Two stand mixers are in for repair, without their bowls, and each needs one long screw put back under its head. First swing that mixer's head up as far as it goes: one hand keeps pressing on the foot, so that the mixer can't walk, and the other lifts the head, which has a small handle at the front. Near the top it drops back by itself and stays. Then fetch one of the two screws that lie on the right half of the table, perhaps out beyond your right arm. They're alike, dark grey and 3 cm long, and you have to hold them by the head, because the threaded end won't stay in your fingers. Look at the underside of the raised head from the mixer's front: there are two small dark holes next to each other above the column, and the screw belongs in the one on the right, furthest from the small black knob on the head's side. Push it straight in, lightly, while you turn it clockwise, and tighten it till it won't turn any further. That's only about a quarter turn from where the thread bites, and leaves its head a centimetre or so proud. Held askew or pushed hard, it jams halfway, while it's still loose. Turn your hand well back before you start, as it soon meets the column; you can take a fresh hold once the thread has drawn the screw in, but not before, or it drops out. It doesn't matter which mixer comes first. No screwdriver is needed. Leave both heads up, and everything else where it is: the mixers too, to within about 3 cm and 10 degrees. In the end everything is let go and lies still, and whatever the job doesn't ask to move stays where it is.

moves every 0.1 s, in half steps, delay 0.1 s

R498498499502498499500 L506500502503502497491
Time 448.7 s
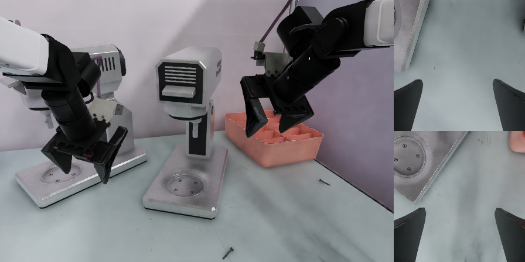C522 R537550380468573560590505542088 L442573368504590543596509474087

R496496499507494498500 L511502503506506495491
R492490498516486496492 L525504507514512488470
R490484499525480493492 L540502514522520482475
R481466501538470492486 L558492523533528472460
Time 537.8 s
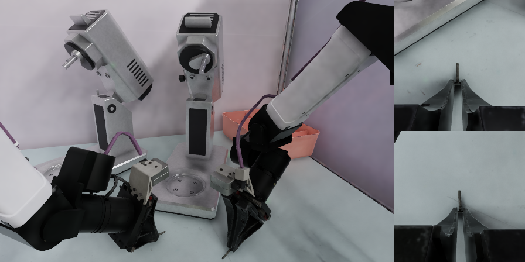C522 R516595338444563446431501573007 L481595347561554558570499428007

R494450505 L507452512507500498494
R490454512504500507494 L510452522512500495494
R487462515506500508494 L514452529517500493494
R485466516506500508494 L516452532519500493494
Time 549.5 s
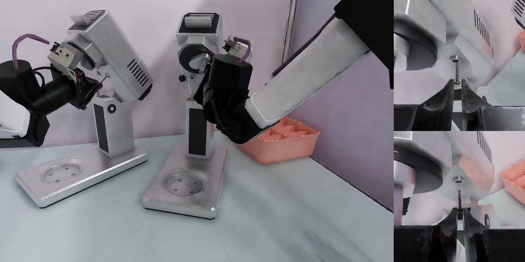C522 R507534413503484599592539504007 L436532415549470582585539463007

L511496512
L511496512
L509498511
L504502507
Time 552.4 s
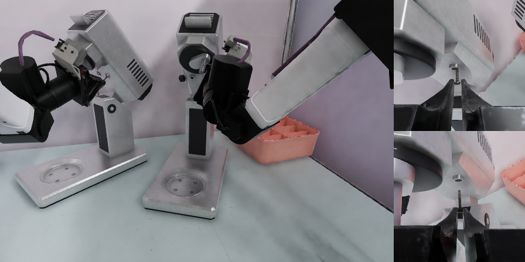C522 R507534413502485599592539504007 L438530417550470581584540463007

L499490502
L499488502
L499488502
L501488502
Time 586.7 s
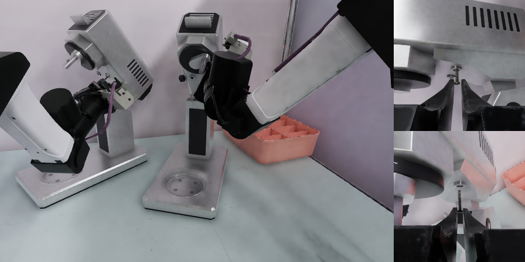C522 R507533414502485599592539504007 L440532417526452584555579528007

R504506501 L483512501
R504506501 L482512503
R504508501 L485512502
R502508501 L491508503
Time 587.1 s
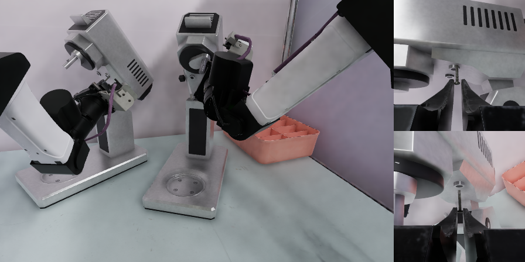C522 R508533414503484599592539504007 L440532417527452584554579528007

R501508502 L491508502
R499506502 L491508503
R499506502 L493508502
R499506502 L497506503
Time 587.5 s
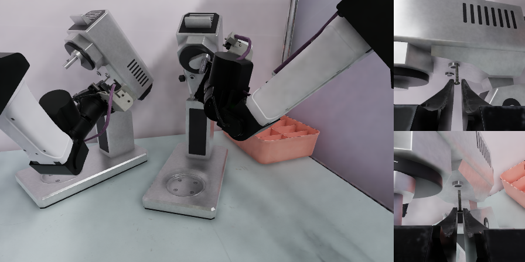C522 R508533414503484599592538503007 L439533417526453584554579528007

R499506502 L501506502
R499506502 L501504502
R499504502 L501504502
L501504502
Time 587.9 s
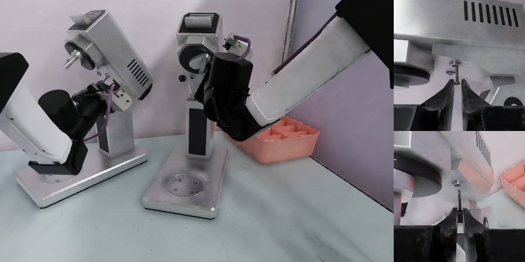C522 R508533414503484599592538503007 L439533417526453584554579528007

L501506502
L501504502
L501506502
L501504502
L501504502
L501504502
L501504502
L499504502
L499504502
L499504502
L499504502
R499504496 L496508499
R498506493 L493512496
R497516482499500498494 L488520486494500500494
R494526471 L480526477492502500494
R497540460495500490494 L472530467488502498494
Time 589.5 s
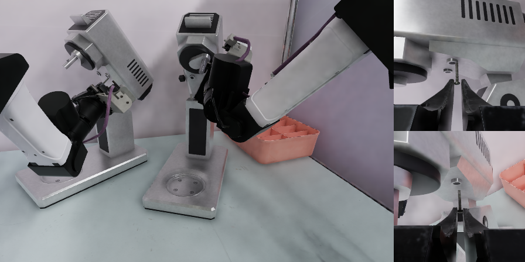C522 R508535413503485599593538503007 L438536417526455585555580525007

R501546454493498488494 L468516459489502497494
R516552459488496478494 L476502453486504490494
R530554463483494472494 L488490450486506483494
R541550468481490467494 L500492452481508473494
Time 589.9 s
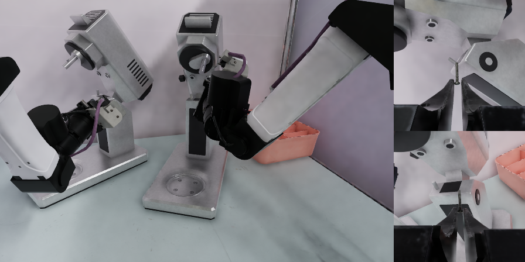C522 R508545407500492600596529503007 L433546411524466591557581516007

R546548472476488462494 L505508456472508467494
R545554474473484458494 L506530458466506461494
R552566480469484455494 L508542459460506459494
R556578479468482453494 L507550456459502456494
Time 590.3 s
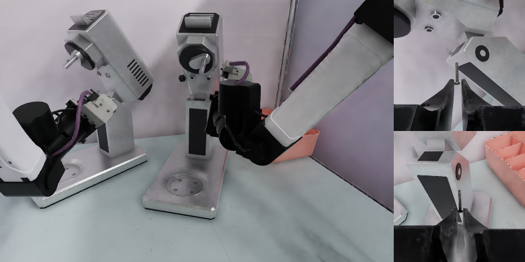C522 R514554403494504600599513505007 L433548404523473594568573504007

R556582475466480452494 L509552455457502456494
R557582471464480454494 L512552453457502454494
R557576471463480456494 L519554451457502454494
R540550477474484467494 L519540466469502466494
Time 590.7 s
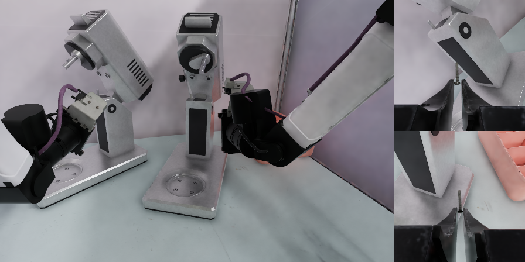C522 R522566399489523597599492513007 L433555397519487597582557491007

R543552475474484467494 L520542462466502467494
R546556472472484467494 L521544458467502465494
R540542477478488475494 L517536463471500472494
R549546475475488472494 L521536458469500470494
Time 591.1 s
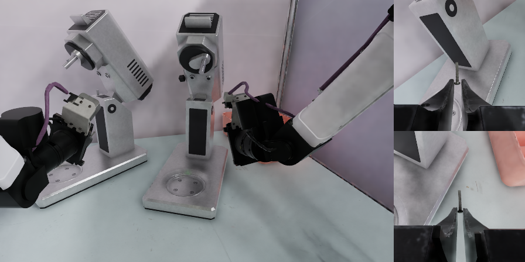C522 R528575396487538592595479522007 L435562391518500598590541483007

R550548471474486469494 L524542455468500467494
R542538477480488475494 L520538460473502473494
R547542474478488475494 L522542454469502470494
R546544472476486474494 L523544452468502467494
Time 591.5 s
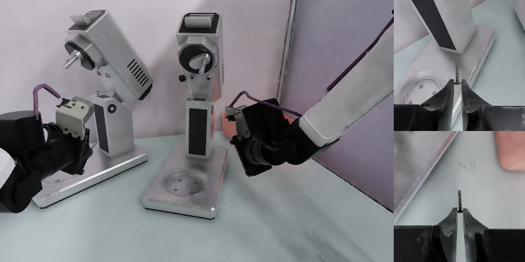C522 R534583393489550586591470530007 L436567385518510598595525480007

R545544474478486475494 L527552439461500461494
R543544475480488477494 L528554433458500458494
R529540481486492485494 L531554432457500456494
R519538487490494491494 L534558429455500455494
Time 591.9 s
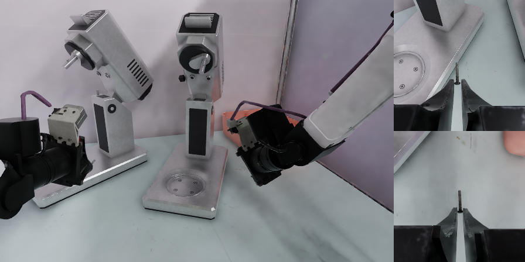C522 R540589390490560579585464538007 L438574378518522596598505480007

R513538491493496494494 L537560425455502455494
R510536495 L537560424453502455494
R506522502 L537556425454502457494
R504508507 L533550431458500460494
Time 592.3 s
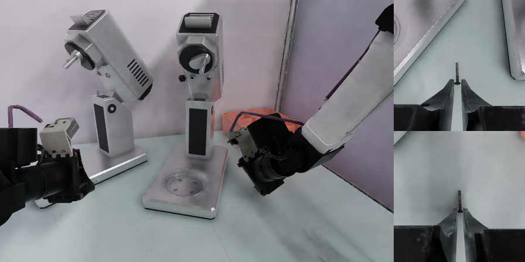C522 R541594387491564576582462542007 L441581369523537590597482483007

R505504506 L529536446469502470494
R505506504 L524534453474502474494
R508506502 L520532460479502479494
R508506502 L519526466482504482494
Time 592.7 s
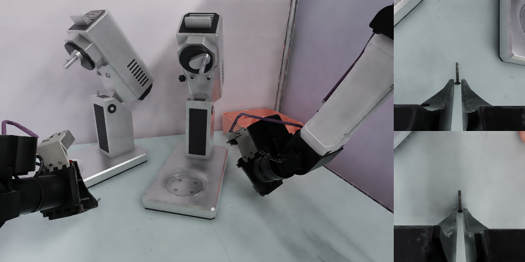C522 R541595388490563577582462542007 L445587362527546585593466489007

R508506500 L514526475487504488494
R508506500 L512528481490504491494
R509506498 L509530484491504495494
R507506498 L506534485493504496494
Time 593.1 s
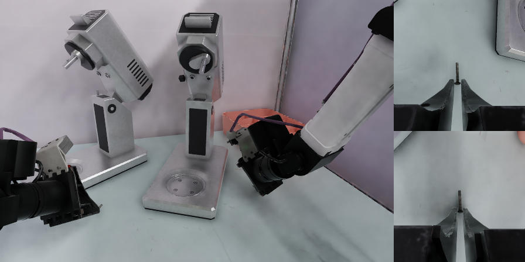C522 R541595389490562577583462542007 L446589359529548583591460491007

R505506497 L505532489497504497494
R503506497 L507526492
R504506495 L506520495
R504506495 L505514497
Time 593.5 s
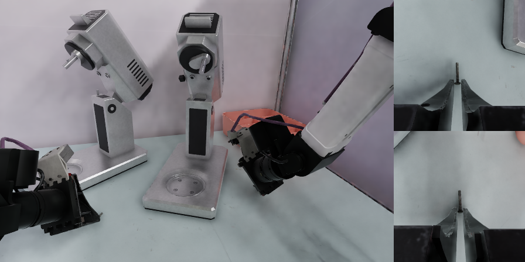C522 R541595389490562578583462541007 L446593358529550582591459492007

R504506495 L505510497
R504504495 L506510495
R504504495 L506510495
R502506494 L506510495
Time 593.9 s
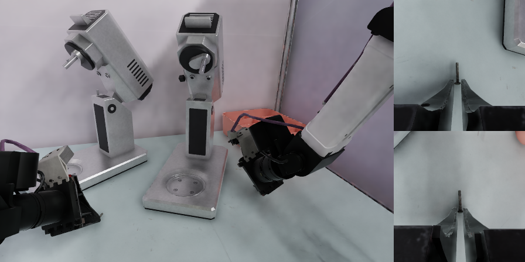C522 R541595389490562578583462541007 L446593358529549582591459492007

R504506495 L506510493498506499494
R503504497 L504510493498506499494
R501504496 L504508495
R501504496 L504506495
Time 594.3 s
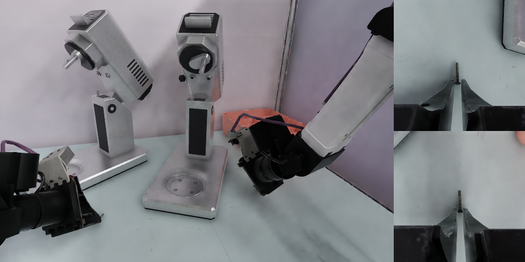C522 R541595389490562578583462541007 L447594358530549582590458491007

R501504496 L501504496
R503504497 L501504496
R503504497 L499504498
R503504497 L499504498
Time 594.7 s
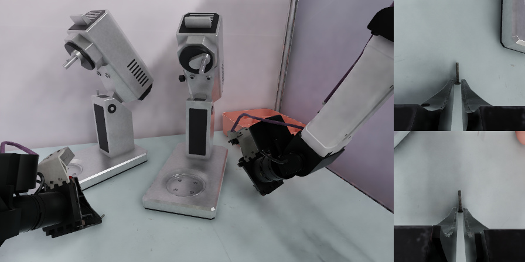C522 R541595389490562578583462541007 L447594358532548582590458490007

R501504496 L499504498
R501504496 L499504498
R501504496 L499504498
R503504497 L499504498
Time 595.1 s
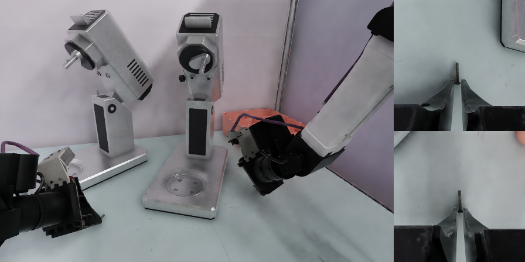C522 R541595389490562578583462541007 L447594358532548581590458489007

R503504497 L499504498
R501504496 L499504498
R501504496 L499504498
R501504496 L498504499
R501504496 L499504498
R503504497 L498504499
R501504496 L499504498
R501504496
R501504496
R501502496 L498502499
R503500497 L498500499
R503502497498502499514 L498500499498498501514
R501502496498502499508 L498500499498498501508
R501502496498502499507 L498500499498498501507
R496504493 L497504497
R495504494 L499504498
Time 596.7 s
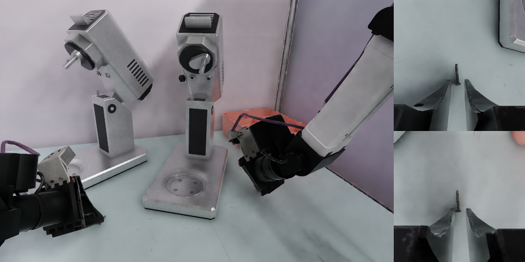C522 R542594389491561578583461540014 L447593358533548582590458488015

R495504494 L499504498
R495504494 L497504497
R495502494496496501513 L497500497496498501511
R495498494496494501513 L497498497496498501511
R495494496493494508510 L499496498496498505509
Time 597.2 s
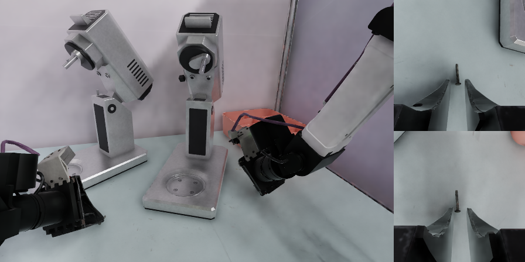C522 R543594390492561579583461539021 L447593358532548582590458489020

R487494494489490516500 L499494498499500510500
R487492494485494531500 L500492500503502524500
R487492494481498544500 L504492501506506535500
R486494498478504552500 L508492502510508545500
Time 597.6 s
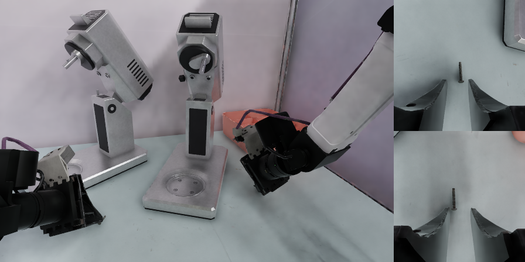C522 R544594389487564576585467542026 L446593357528551581592463491024

R484494499477506556500 L507492504512510550500
R479498500482504547500 L507492506512512550500
R477502499487502538500 L504494507513512548500
R477504499493498525500 L502496507513508535500
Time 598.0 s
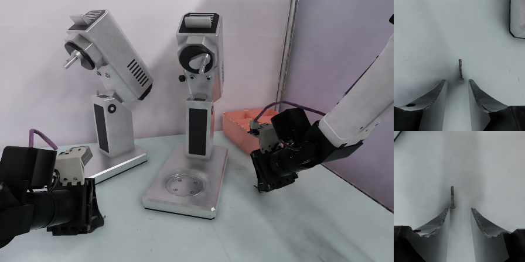C522 R545595389477567570591491539026 L447594357520554582598486485024

R475504499497496518500 L502500507510506524500
R475504499498494512500 L500502508509502513500
R475504499499494510500 L502502507507502506500
R480504498500496508500 L507502506508502502500
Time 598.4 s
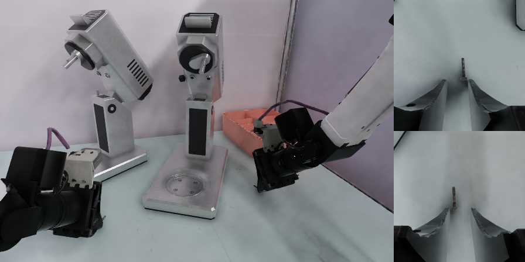C522 R545595389473567569592497539026 L446595357515555582599499483024

R482504499500496506500 L509502505506504500500
R482504499500496506500 L511500505505504497500
R484504497500496506500 L511500503505504497500
R484504497498496506500 L511500503505504497500
